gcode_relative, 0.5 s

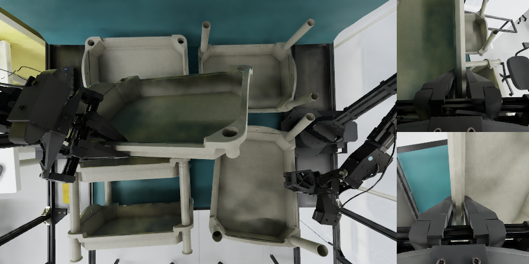R -183 -321 173, -31 33 -89, 23 94 27, 9. L -33 132 483, -34 -75 -57, -93 16 34, 14. Camera -14 5 857, 3 -3 -100, -2 -100 3

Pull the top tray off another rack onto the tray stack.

T1 G91 G1 X48.2 Y7.8 Z-68.9 A3.4 B-13.2 C7.0 S0.0
T2 G91 G1 X62.7 Y64.0 Z-102.0 A5.0 B-23.7 C4.9 S0.0
